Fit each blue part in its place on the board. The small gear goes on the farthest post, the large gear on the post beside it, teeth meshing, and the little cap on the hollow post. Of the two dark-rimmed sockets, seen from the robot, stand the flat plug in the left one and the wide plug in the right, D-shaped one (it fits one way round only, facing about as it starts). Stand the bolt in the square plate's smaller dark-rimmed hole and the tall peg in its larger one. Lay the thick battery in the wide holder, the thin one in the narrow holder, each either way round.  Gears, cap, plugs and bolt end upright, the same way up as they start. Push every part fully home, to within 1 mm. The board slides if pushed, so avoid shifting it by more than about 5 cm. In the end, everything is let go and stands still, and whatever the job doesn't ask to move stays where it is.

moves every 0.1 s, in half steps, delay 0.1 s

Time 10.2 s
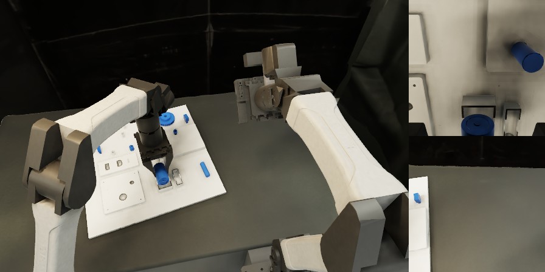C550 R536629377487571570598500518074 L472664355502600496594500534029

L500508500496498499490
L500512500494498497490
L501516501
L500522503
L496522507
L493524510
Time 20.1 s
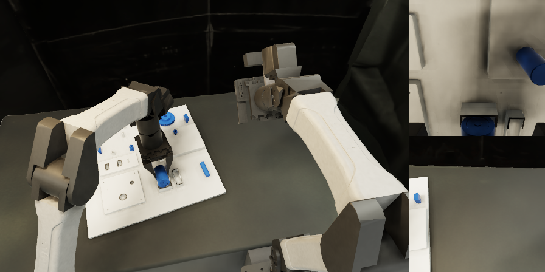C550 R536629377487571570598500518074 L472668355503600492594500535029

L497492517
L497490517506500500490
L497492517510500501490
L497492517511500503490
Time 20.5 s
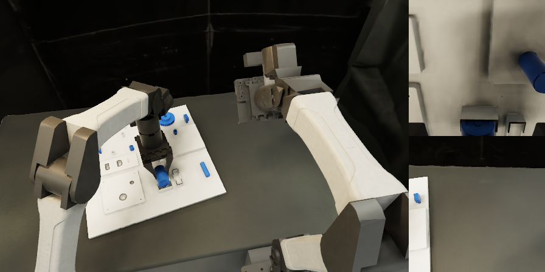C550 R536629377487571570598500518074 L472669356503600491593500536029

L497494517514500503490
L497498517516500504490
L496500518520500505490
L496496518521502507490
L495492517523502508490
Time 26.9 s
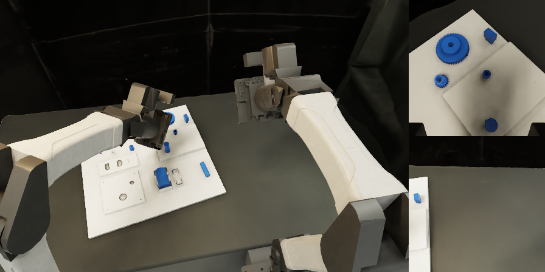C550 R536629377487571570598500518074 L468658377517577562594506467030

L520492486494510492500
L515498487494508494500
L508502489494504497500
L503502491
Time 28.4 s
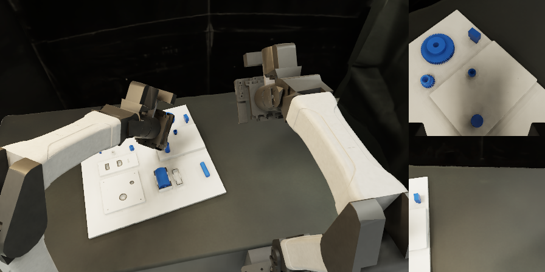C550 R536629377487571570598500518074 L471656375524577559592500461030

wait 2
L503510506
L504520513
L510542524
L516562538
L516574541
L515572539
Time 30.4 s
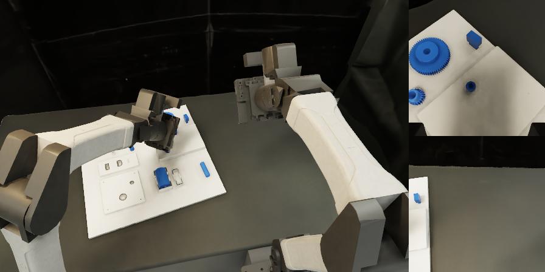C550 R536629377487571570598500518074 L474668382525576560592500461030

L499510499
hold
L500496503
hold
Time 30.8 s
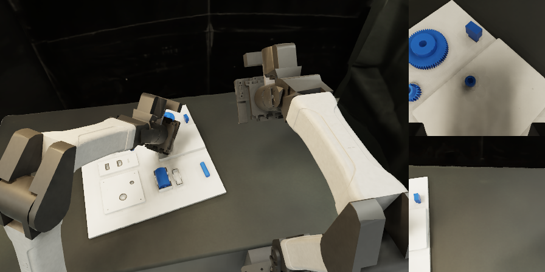C550 R536629377487571570598500518074 L474670382525577559592500461030

hold
hold
L499500499499500501469
L499500499499500501469
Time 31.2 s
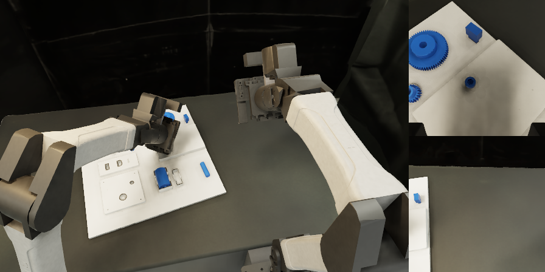C550 R536629377487571570598500518074 L474670382525577559592500461030

L500500497499500501484
L500500497499500501487
L500500497499500501487
L500500497500500500487
L500490497
L499482496503500500490
L499464496506500497490
L499446496510500496490
L498436493510500496490
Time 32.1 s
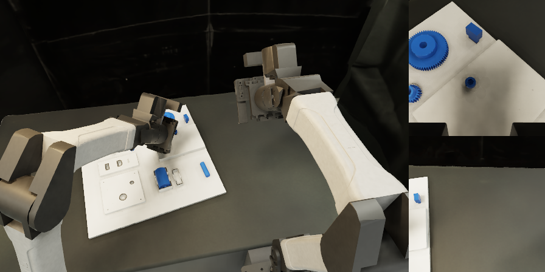C550 R536629377487571570598500518074 L474670382525576560592500461013

L498430490510500496490
L490418476506498497490
L481410459500498500490
L458420426493494502490
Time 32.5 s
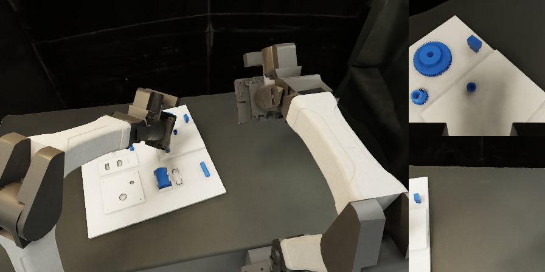C550 R536629377487571570598500518074 L473663381526574562592500461013

L439432399489490503490
L420458372485486504490
L406486356479482507490
L400506353476480510490
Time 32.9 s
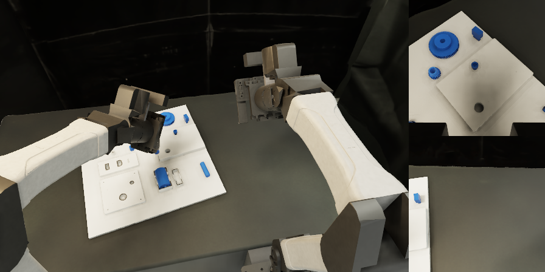C550 R536629377487571570598500518074 L466652367524575561593499464013

L400514356476480510490
L412530378480484509490
L422546399483486509490
L443558441487490507490
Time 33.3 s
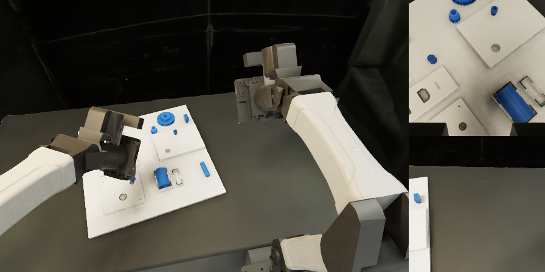C550 R536629377487571570598500518074 L455654349518581556595499470013

L459560471492494506490
L475540498
L486526514
L495512523508500500490
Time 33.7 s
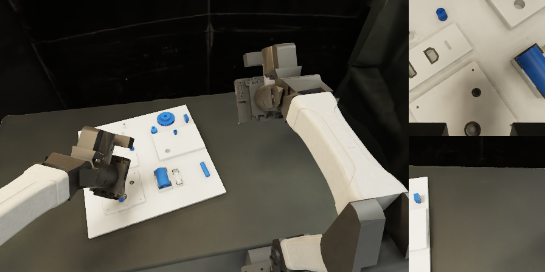C550 R536629377487571570598500518074 L447665340512587548597500475013

L499508521510502498490
L497502517507502498490
L497500514507502498490
L496498513
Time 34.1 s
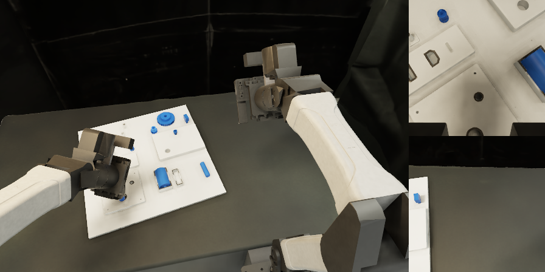C550 R536629377487571570598500518074 L446666341512586550597500476013

L497498511
L499500510
L499500507
L501500504
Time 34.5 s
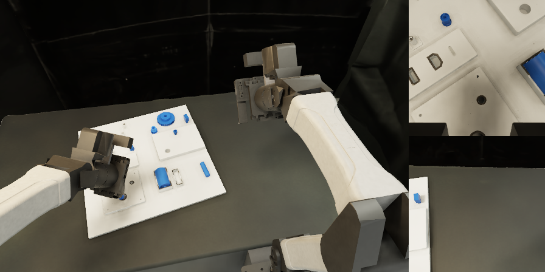C550 R536629377487571570598500518074 L446666342512585551597501476013

hold
hold
hold
L501508499496500501490
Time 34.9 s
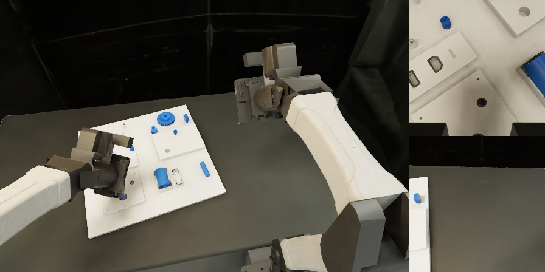C550 R536629377487571570598500518074 L446666343513584552597501475013

L503516497493500502490
L501518499492500503490
L503512500493500502490
L503508503
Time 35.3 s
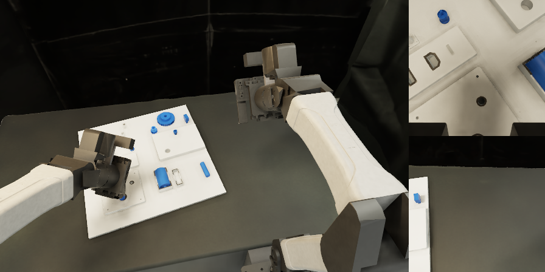C550 R536629377487571570598500518074 L446668342512586550597501475013

L503508503494500503490
L503508503493500502490
L503506503493500502490
L500502500507498498490
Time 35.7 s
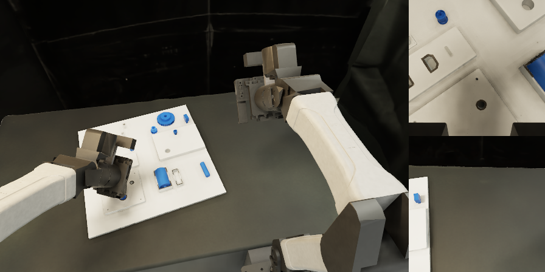C550 R536629377487571570598500518074 L446670343513586549597500475013

L500502497518498495490
L500506494523498494490
L500508494521498495490
L498506493517498497490
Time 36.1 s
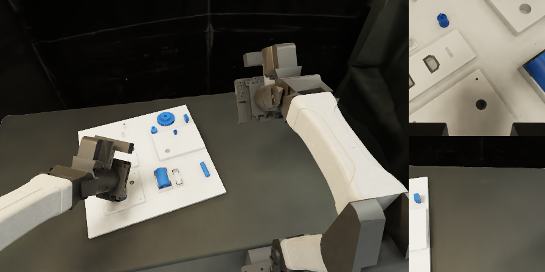C550 R536629377487571570598500518074 L446670343514581556597501475013

L497508492514498497490
L498508493508498497490
L498508493
L498508493
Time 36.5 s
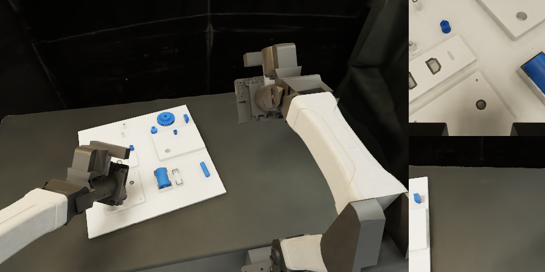C550 R536629377487571570598500518074 L446670343516576563597501475013

L498508493
L498508493
L498508493
L498508493
L498508493
L498508493
L498508493
L498508493
L498508493
L498508493
L499502496
L500498497
L500498497499498501514
L500498497499498501513
L500498497499498501512
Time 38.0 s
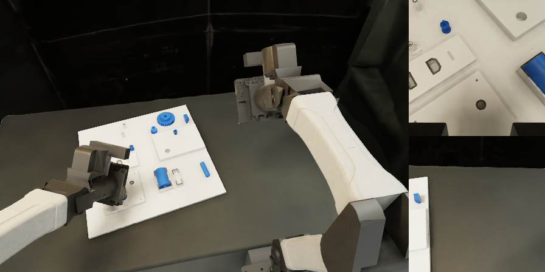C550 R536629377487571570598500518074 L446670343516576563597501475021

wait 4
L499492499501498499500
L499484499504498499500
L499472499511498497500
L499458499515498496500
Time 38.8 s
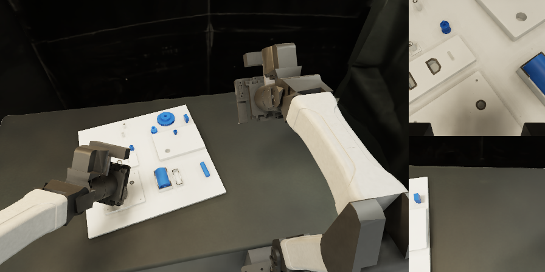C550 R536629377487571570598500518074 L446670343516576563597501475025

L501454501511500497500
L504460501
L517458522
L533438549497504500500
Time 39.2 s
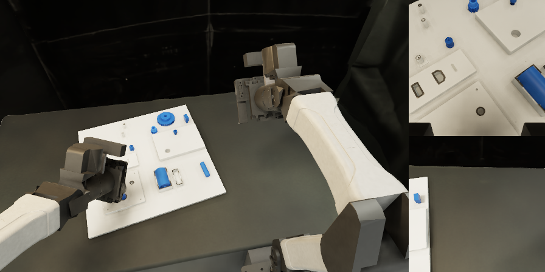C550 R536629377487571570598500518074 L446664344517571568597501475025

L554444588499506501500
L567464607496508501500
L572490615492508503500
L575498618490506504500
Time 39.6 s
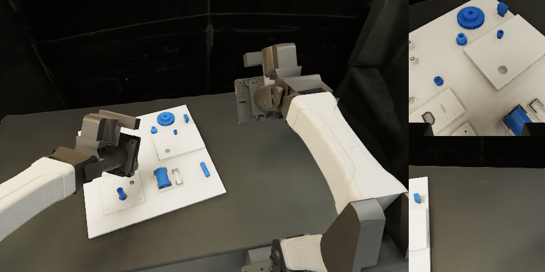C550 R536629377487571570598500518074 L455656359521572567595500470025

L577496622493506504500
L578490623494506503500
L572498615494506503500
L565510605493506504500
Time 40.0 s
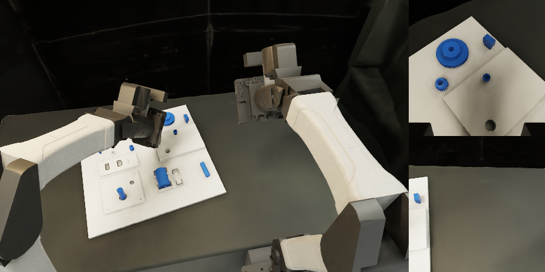C550 R536629377487571570598500518074 L469656381523574564594500466025

L548524569490506504500
L533534541490506504500
L517528508490504504500
L510516498492504503500
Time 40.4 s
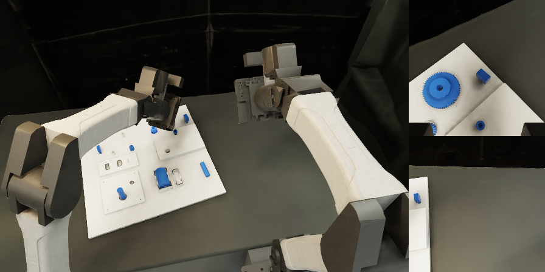C550 R536629377487571570598500518074 L476659394524574562593500464025

L508506497494504503500
L510500498
L510502498
L508506497
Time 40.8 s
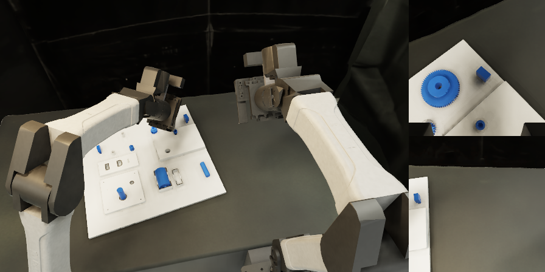C550 R536629377487571570598500518074 L476659394523576561593500464025

L508506497
L506504497
hold
hold
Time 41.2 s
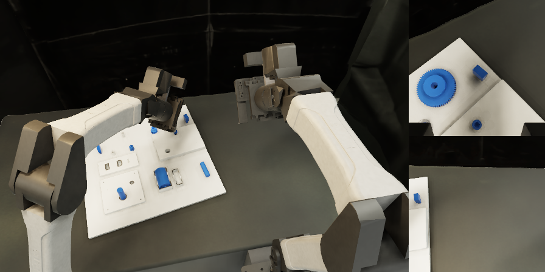C550 R536629377487571570598500518074 L477660394523577560593500463025

hold
hold
L500508511
L503518520
L505534530
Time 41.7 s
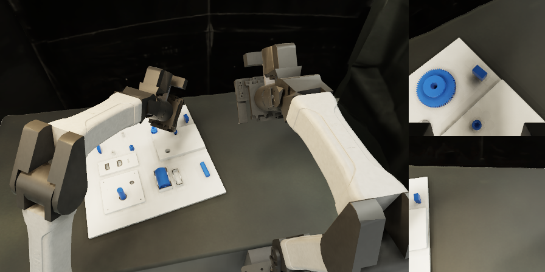C550 R536629377487571570598500518074 L477660394523577560593501463025

L505546535
L503542531
L502530527506496497500
L502510527510496496500
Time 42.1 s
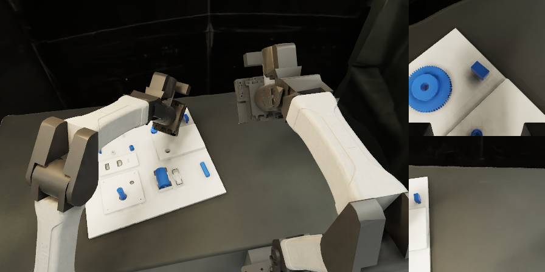C550 R536629377487571570598500518074 L478669396522580556593501462025

L503498528513496493500
L503496525511498494500
L502498521510498496500
L499500518508496494500
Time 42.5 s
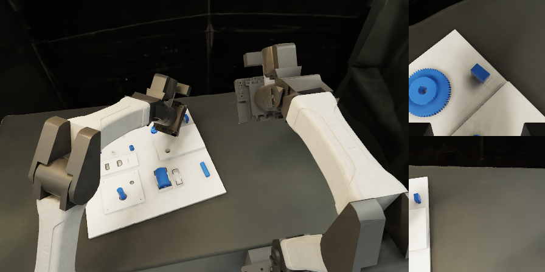C550 R536629377487571570598500518074 L478670397522579557593501462025

L499500518507496496500
L497500517507496496500
L500502511506498497500
L499504507
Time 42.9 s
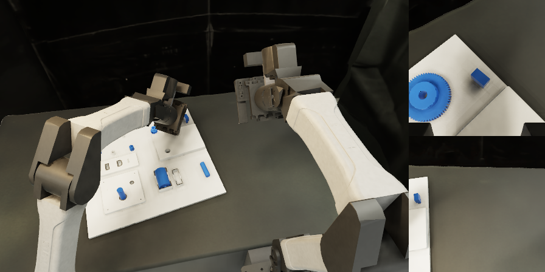C550 R536629377487571570598500518074 L479669399523578559593501462025

L499506501
L496510496
L494510494
L496506496
